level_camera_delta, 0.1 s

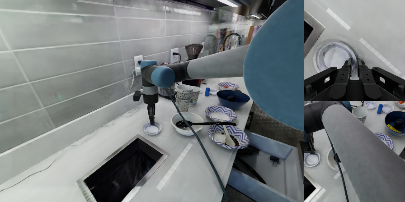R -22 398 518, 0 99 -12, 2 12 99, 10. Camera 426, -3 48 88, 100 6 0

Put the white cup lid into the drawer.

R500500500500500500490
